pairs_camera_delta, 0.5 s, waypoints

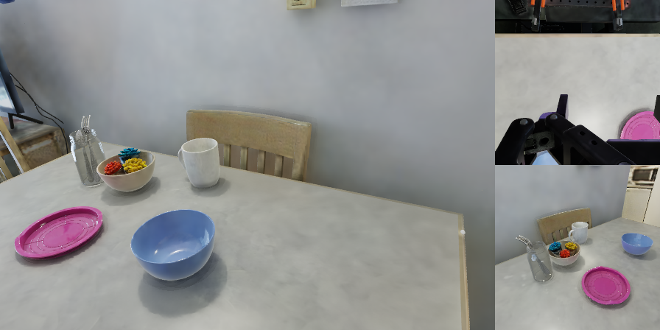R -323 -11 279, -23 90 37, -84 -37 39, 83. Camera 431, -8 -89 -45

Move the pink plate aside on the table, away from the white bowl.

position x=-9 y=-6 z=+74 rotation rx=+0.8 ry=+1.9 rz=-2.0 grip=-8
